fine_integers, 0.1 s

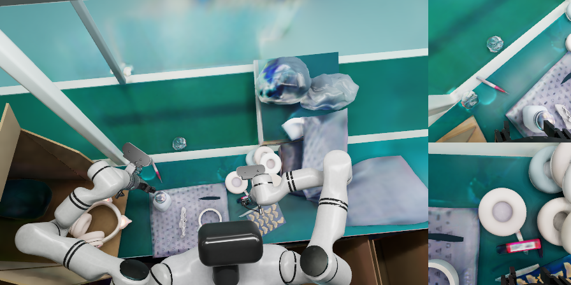R 220 -134 68, 0 1 -100, 4 -100 -1, 44. L 305 251 202, 13 -11 -98, -64 -77 0, 60. Camera 59 18 1272, 33 -2 -94, -9 -100 -1
22044,-13432,6812,-31358,-671,-61,4397,30489,25120,20225,28837,-10506,2554,6019

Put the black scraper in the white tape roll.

22364,-15012,6114,-31374,-591,-42,4410,30480,25140,20206,28843,-10499,2561,6008
